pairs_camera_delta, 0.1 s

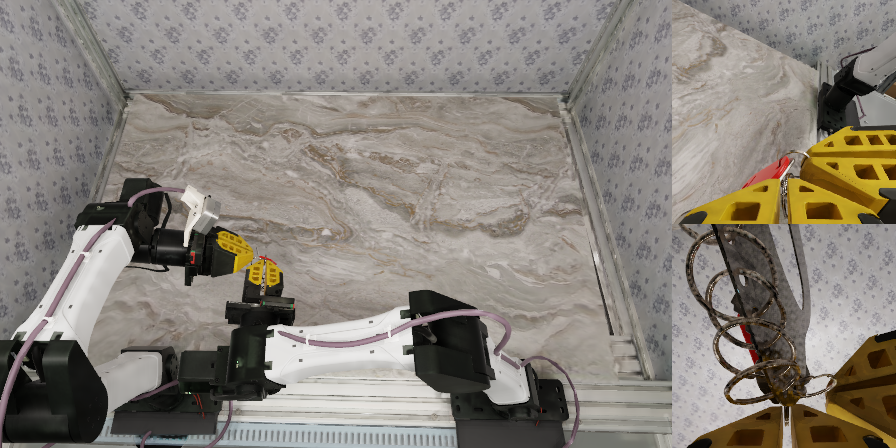R -113 67 764, -1 -81 58, -98 -11 -18, 3. L -141 49 771, 97 11 20, 11 59 -80, 1. Camera 925, -1 -50 -87

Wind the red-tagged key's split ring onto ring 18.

R: position x=+0 y=-2 z=+0 rotation rx=+0.1 ry=-1.7 rz=+1.0 grip=-3 | L: position x=+2 y=+0 z=-4 rotation rx=+0.1 ry=+1.2 rz=+0.4 grip=-1
